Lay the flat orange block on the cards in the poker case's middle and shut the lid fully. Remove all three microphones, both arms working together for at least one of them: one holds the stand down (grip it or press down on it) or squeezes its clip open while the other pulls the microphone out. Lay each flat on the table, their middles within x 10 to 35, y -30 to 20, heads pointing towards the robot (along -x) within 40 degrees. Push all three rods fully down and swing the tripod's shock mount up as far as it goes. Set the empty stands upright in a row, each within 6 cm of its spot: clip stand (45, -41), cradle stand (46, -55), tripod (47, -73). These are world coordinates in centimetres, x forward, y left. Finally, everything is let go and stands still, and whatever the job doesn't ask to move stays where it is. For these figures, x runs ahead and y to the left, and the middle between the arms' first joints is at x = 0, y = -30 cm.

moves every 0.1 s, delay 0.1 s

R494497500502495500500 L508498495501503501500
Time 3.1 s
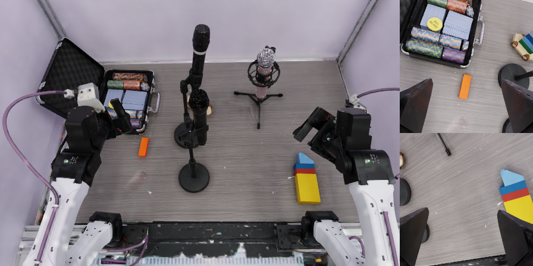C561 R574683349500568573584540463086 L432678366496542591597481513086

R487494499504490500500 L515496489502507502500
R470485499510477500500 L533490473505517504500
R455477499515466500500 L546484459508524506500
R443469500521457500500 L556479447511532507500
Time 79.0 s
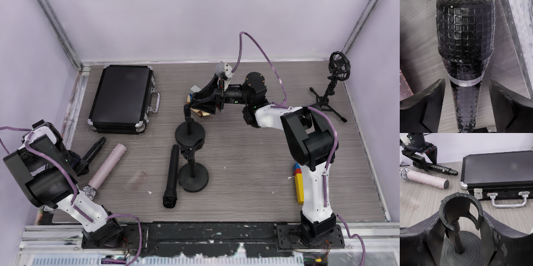C561 R490693391400492504503511599040 L387738348492599485411500546056

R506590466466492484490 L510505480490498495500
R507590466466492484490 L509504480491499495500
R506590466466492484490 L509504481491499495500
R506590466466492484490 L510503481491499494500
R506590467466492484490 L510503481491499494500
R507590466466492484490 L510503482491499495500
R506590466466492484490 L509503482492499495500
R507590466466492484490 L509502482492499495500
R506590467466492484490 L509502482492499495500
R506590466466492484490 L509502482492499495500
R506590466466492484490 L509502482492499495500
R507590466466492484490 L509502482492499495500
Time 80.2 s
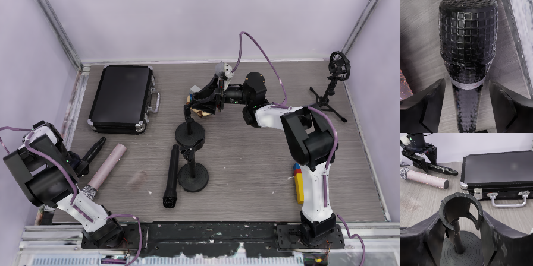C561 R490693391400492504503511599040 L387739347493598484411501545056

R507590466466492484490 L509502483492499495500
R506590466466492484490 L508502487494499496500
R506590466466492484490 L506501491496500497500
R506590467466492484490 L504501494497500498500
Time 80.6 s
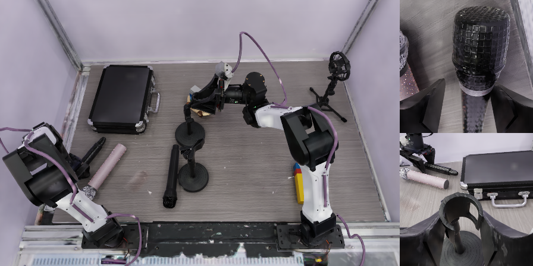C561 R490693391400492504503511599040 L388739344496598479411505545056

R507590466466492484490 L503500495
R506590466466492484490 L503500495
R507590466466492484490 L503500496
R507590466466492484490 L502500496
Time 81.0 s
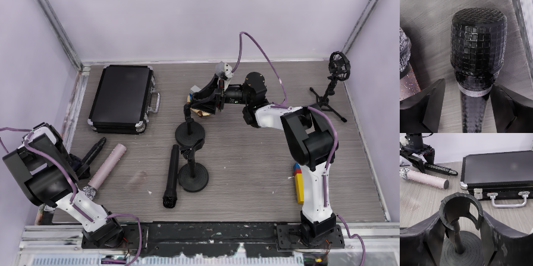C561 R490693391400492504503511599040 L389739344496598479411506545056

R507590466466492484490 L502500496
R506590466466492484490 L502500497
R506590466466492484490 L502500497
R507590467466492484490 L502500497
R507590466466492484490 L502500497
R506590467466492484490 L502500497
R506590466466492484490 L502500497
R506590466466492484490 L502499498
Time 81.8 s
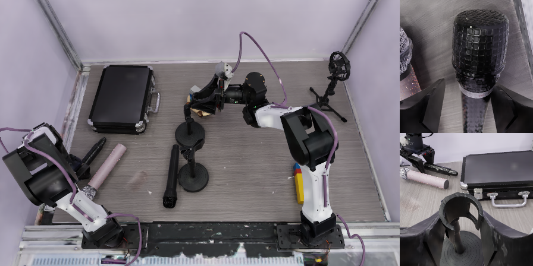C561 R490693391400492504503511599040 L389740343496598478411507545056

R506590466466492484490 L502499498
R506583469468493485490 L501493498
R505577472470493486490 L501486498
R503558478477495489490 L499470499
R502539485483497493490 L497454502
R501518490490498496490 L498443505504504502500
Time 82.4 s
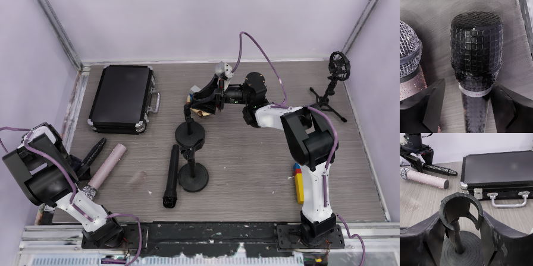C561 R490693391400492504503511599040 L389736342498597475411510544056

R500496495497500500490 L504438503506508503500
R500474498503502504490 L521448497509522503500
R500453500510503507490 L535458494512534504500
R511442492513506509490 L545469494515545506500
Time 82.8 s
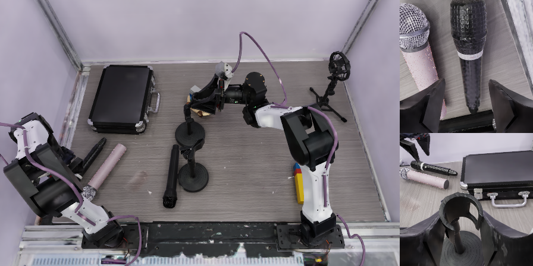C561 R490693391400492504503511599040 L390721343491598485416501554056

R522431484517509511490 L552476494516552506500
R545433471516514511490 L549480499518555508521
R563436459517517511490 L545481504519556508521
R581438466519523510490 L544482506520557509515
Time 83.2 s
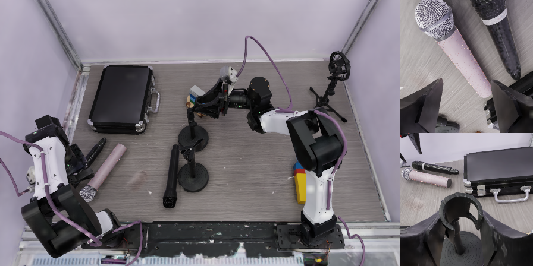C561 R498692382401494511510514599040 L406714338481598504451487586075

R590441477521527510490 L544481508520557510500
R591442500522532509490 L544481508520557511500
R590445517523536508490 L545481508520557511500
R583446536523538507490 L544481507520556512500
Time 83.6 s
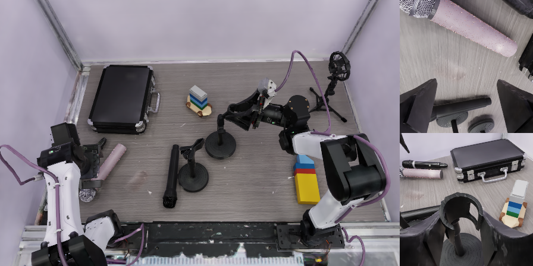C561 R525688378407492536535512593040 L419710337481593530502469595076

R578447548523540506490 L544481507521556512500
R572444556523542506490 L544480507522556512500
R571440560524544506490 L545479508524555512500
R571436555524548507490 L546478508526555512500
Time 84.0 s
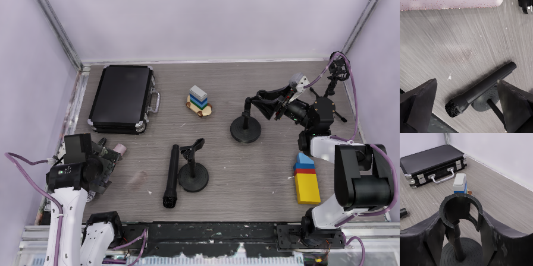C561 R546682394427486567567506574037 L431705335492585553551458575076

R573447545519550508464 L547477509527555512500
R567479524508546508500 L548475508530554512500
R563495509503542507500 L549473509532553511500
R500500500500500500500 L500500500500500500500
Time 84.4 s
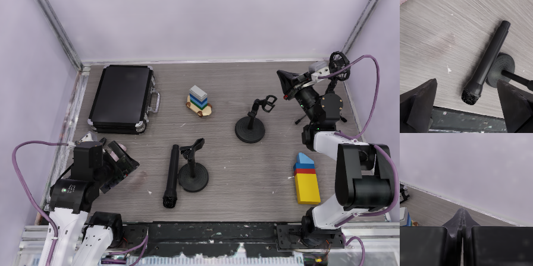C561 R561673405456474586589503546000 L442703334511575565581455538076

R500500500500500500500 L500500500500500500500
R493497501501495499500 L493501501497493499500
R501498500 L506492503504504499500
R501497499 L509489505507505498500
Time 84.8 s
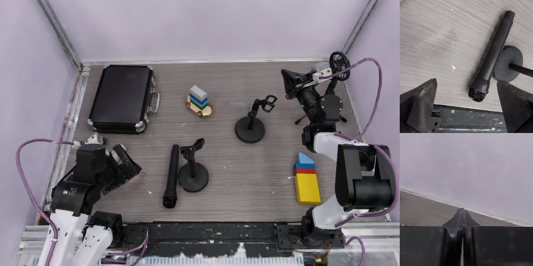C561 R563674406460475588591503542000 L442705332512577563584459535076

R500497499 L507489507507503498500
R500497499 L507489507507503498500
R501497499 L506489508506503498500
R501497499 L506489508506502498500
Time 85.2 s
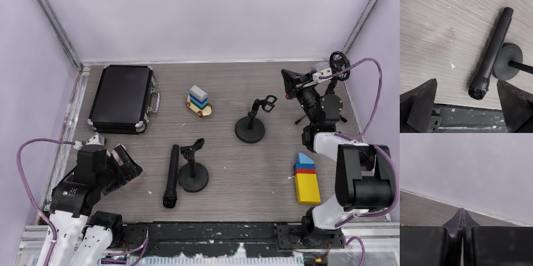C561 R563674406460475588591503542000 L442705331512577563584459534076

R501495490501498500500 L510487508509507499500
R502494480500497499500 L515485507511512500500
R502496455499491497500 L526480507518524502500
R503498431498486496500 L535475508525533504500
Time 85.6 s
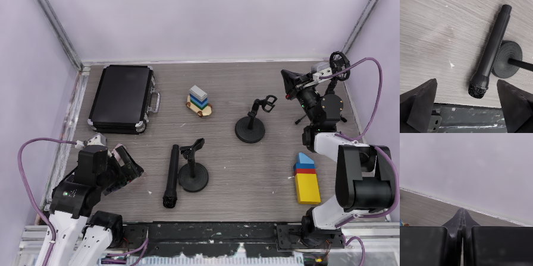C561 R563673404459476588590503543000 L444705331514576563586459530076

R500517419496479494540 L544470510533541506500
R494536420493473494540 L548467511537544506500
R488559445488471495540 L551463512542544505500
R484570467485471496540 L553459513545542504500
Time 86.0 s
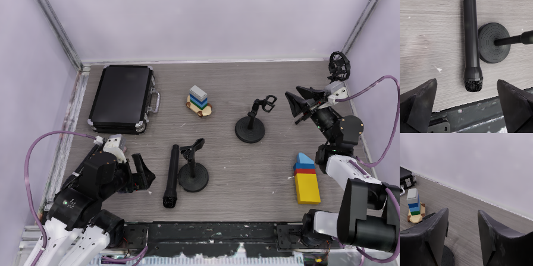C561 R566679382443482581582498557042 L456701329539562568591464480076

R483552484489476498539 L556455513548540501500
R487535490493482499526 L558452512550539499500
R491510490499489499500 L552451512547532496500
R495498492503494499500 L546450510543526493500
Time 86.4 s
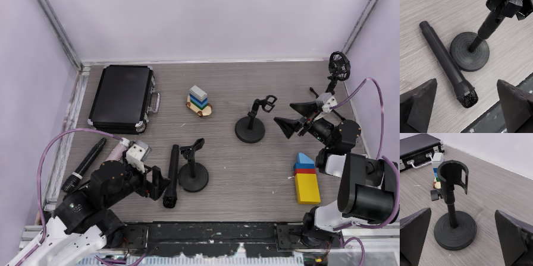C561 R563695380429493570569507572080 L470698330563542565576483438076

R498494495503497499500 L535453508534519492500
R500494496503498500500 L527457505526513491500
R500495497 L519464504519509491500
R501495497 L515471502513507492500
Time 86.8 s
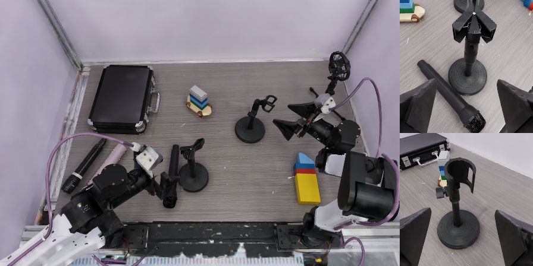C561 R562694379427493568568505573080 L476692332571527565568497427076

R501496498 L512476501510506493500
R501496498 L511478499509506494500
R501497498 L512479498508506494500
R501497498 L512479498508506494500
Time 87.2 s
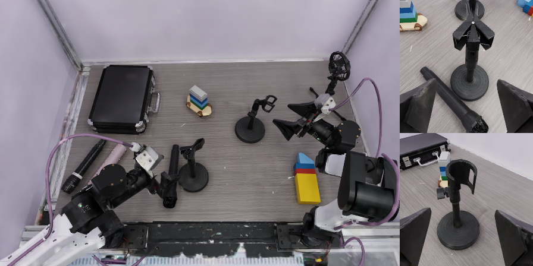C561 R562694379427492568567505574080 L476691332572525565568498426076

R502497498 L511479499507505493500
R501497498 L511479499507505493500
R501497498 L511479499507505493500
R501497498 L511480499507505493500
R501497498 L511480499507505493500
R501497498 L511480499507505493500
R502497498 L511480498507505494500
R501498498 L511481498507505494500
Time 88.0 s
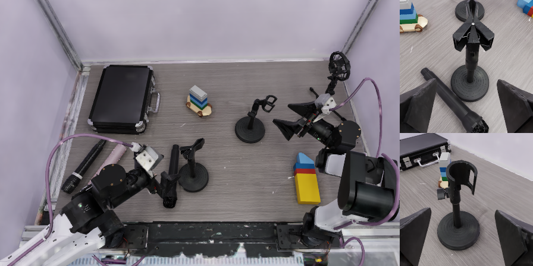C561 R562693379427492567567505574080 L476690332572524565567499426076

L510482499506505494500
L508483500506504494500
L508484500505504495500
L508484499505504495500
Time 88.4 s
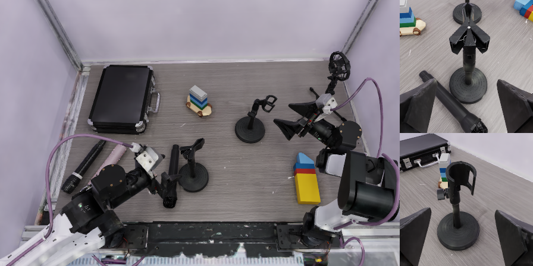C561 R562693379427491567567505574080 L477690332573523564566499425076

L508484499505504495500
L507484499505504495500
L507484499505504495500
L507484500505503495500
L507484500505503495500
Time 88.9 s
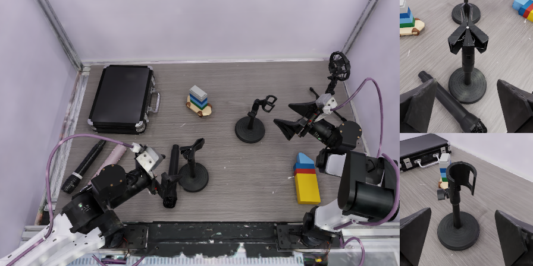C561 R562693379427491567567505574080 L477690332574523564566499425076

L507484500506503495500
L507484500505503495500
R496499503 L509483502506502495500
R492497506500498499500 L511483504506501494500
R482494515501495499500 L518481509507499492500
R474490523501493499500 L522479515508497491500
R470490529501492499500 L525479519508494490500
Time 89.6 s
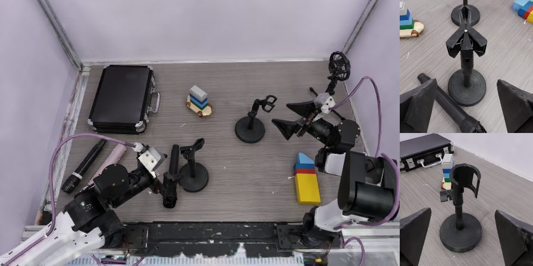C561 R559692380424491565564504576080 L479690332574523564565499424076

R470496530499493500500 L525478522507492489500
R476501527498496500500 L523477523507492489500
R481502523498498500500 L522477523507492488500
R490502518 L520477523506492488500
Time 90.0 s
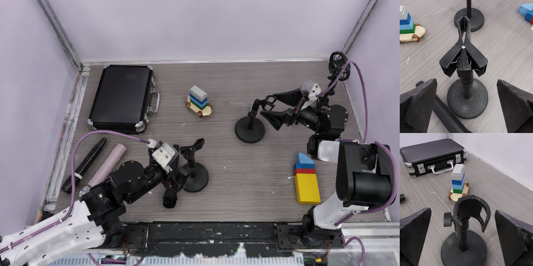C561 R550689386418490556556504583080 L486692337570523568569501428076

R495501514 L521476521506494488500
R499502512500503499460 L518475517506495488500
R499502510500503499460 L517472515507497488500
R499501510500502499460 L513468510507498488500
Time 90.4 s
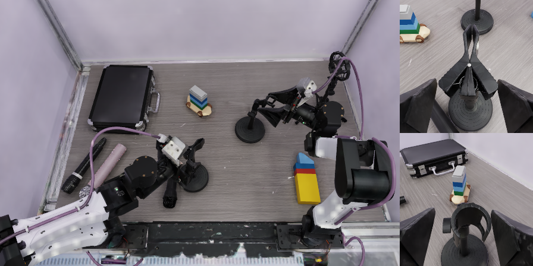C561 R548689388418490556556504583042 L490696344564525572574502433076

R498502508499501499460 L511465507507499488500
R499502508500501499460 L509466504506500488460
R499502508500501499461 L508468503506500489460
R499502508500501499461 L508469503506501489460
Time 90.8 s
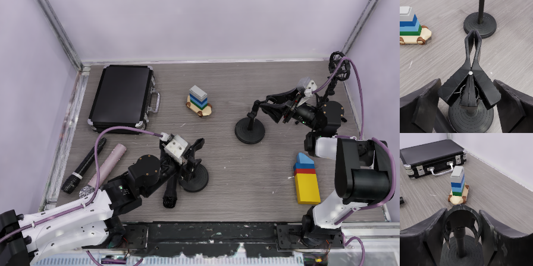C561 R548689388418490556556504583040 L491695344565522573575501434043

R499502508 L508471503506501491460
R499502508 L508471502506501491462
R499502507 L508471502506501492471
R499502505 L506471503507500492476
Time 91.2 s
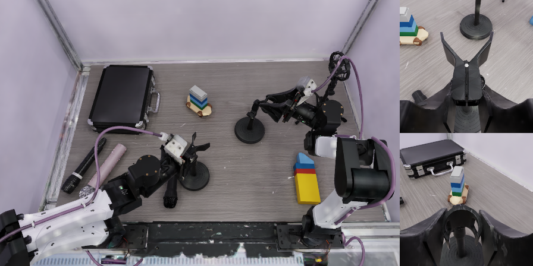C561 R548689389418491556556504583040 L492695344565522573575499433025

R500502504 L506471504507500492476
R500502503 L506471504507500492476
R500502503 L506471504507500492490
R500502503 L506471503507500492490
R501497503 L506471503507500492490
R501493503503502499490 L506471504507500493490
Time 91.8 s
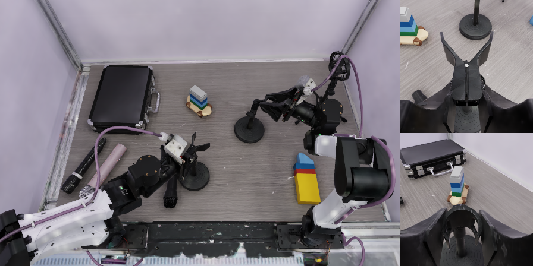C561 R548689389417491556556505583040 L492695344565522573575499433025

R503480503507502499490 L505471505507500493490
R504468502511502499490 L505471505507500492490
R507455503514504499490 L505471504507500492490
R509443502518506500490 L506471504507500493490
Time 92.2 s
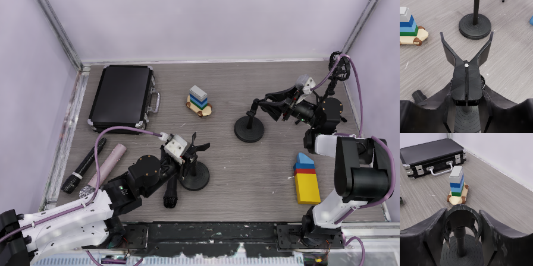C561 R548689390417492556556505583040 L492695344565522573575499433025

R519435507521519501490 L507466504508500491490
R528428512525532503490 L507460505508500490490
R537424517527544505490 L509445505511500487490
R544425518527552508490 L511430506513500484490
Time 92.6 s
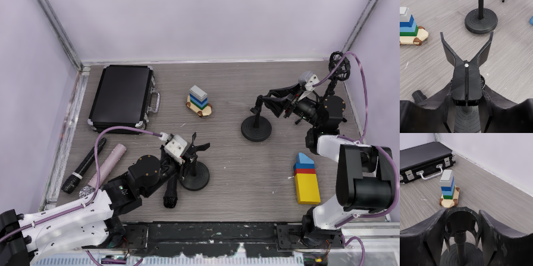C561 R552683393430490571571502571040 L492695344565522573575499433025

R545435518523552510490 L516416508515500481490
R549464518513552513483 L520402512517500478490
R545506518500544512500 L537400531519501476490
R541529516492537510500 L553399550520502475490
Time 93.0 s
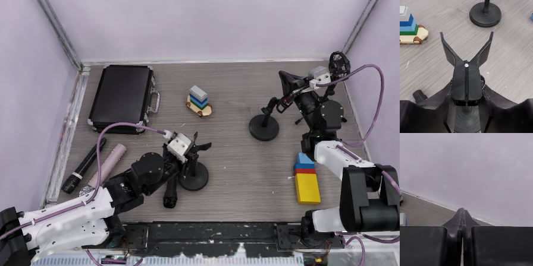C561 R559666398463470588592497538000 L493694345564526572574501433025

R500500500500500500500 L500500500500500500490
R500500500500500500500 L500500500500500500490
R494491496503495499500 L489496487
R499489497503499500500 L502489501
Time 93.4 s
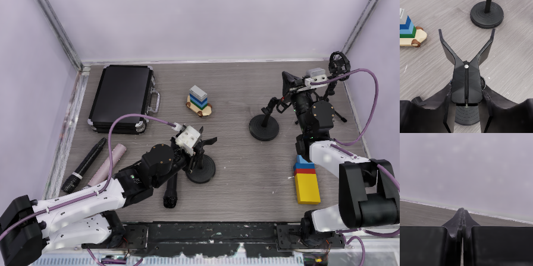C561 R562671401476474594597501525000 L496695348563530572575501433025

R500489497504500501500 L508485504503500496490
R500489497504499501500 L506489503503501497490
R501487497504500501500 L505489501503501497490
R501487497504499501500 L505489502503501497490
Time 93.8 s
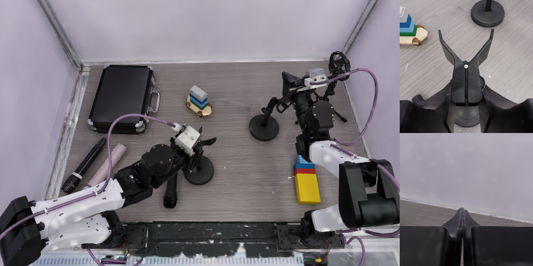C561 R562671401476475594597501525000 L496695348563530572575502434025

R502488489503501502500 L503494499501501499490
R504488482501502503500 L500499497500501500490
R506490462497505505500 L500500496
R508496445494508507500 L499501496499501501490
R508511433488510509500 L499501496499501501540
R509523432484513509500 L499501496499501501540
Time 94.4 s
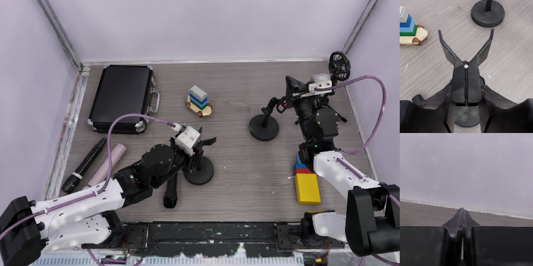C561 R563666391481475595598503521000 L496695348563530572575501434025

R507545440478515509540 L499501496500501501540
R505564446473517508540 L502497496500502499512
R502583461471518505540 L499495493501502498508
R502594471470520502522 L497495489501502498500
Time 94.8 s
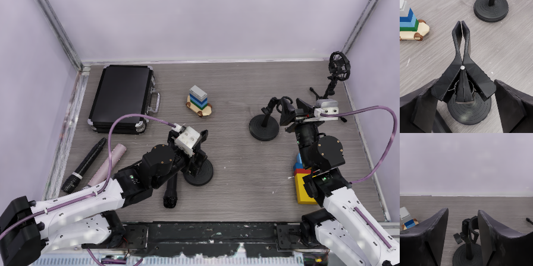C561 R560670369491486599599513511042 L495697348561533572576503435071

R502597488474522498519 L488495479501501498500
R502590499479523497510 L481498472
R501580514486522497500 L479514470502493498500
R499567523493521499500 L481529474501486498500
